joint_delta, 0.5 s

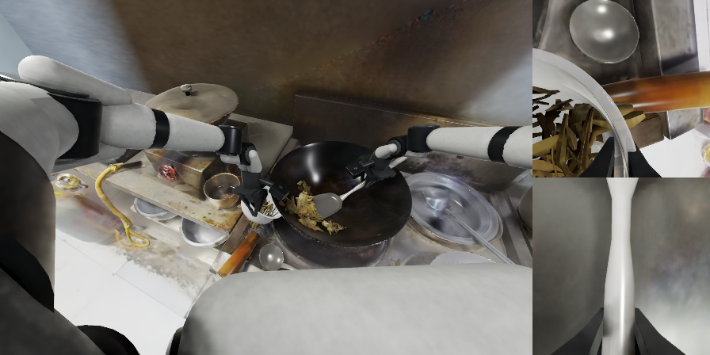R joints -55 47 -69 -68 -11 -8 -58, 523 -293 140, 1 9 -100, 95 32 4, 15. L joints -75 30 -95 -83 14 4 -72, 396 93 176, -43 -2 -90, -75 56 34, 7. Torso joints 689. Base. Camera 65 55 678, 68 0 -73, -3 -100 -3

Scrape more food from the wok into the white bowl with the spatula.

R500513489460523522518485 L495512490472514521511493 B500500500
